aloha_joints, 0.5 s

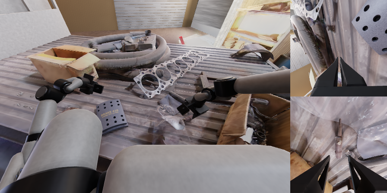R joints -84 60 -102 -112 -1 17 -50, 381 -198 70, 0 1 -100, 90 43 1, 49. L joints 11 43 34 -116 -27 -35 -70, 533 343 145, 63 -32 -71, -63 32 -71, 5. Torso joints 440. Base. Camera 65 61 536, 70 0 -72, 0 -100 0
[0.184, 0.759, 0.595, -2.032, -0.468, -0.618, -1.216, 0.05, -1.458, 1.043, -1.786, -1.959, -0.011, 0.302, -0.881, 0.54, 0.440, 0.000, 0.000, 0.000]

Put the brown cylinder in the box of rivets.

[0.184, 0.759, 0.595, -2.032, -0.468, -0.618, -1.216, 0.06, -1.424, 1.022, -1.793, -1.939, -0.025, 0.317, -0.850, 0.54, 0.440, 0.000, 0.000, 0.000]
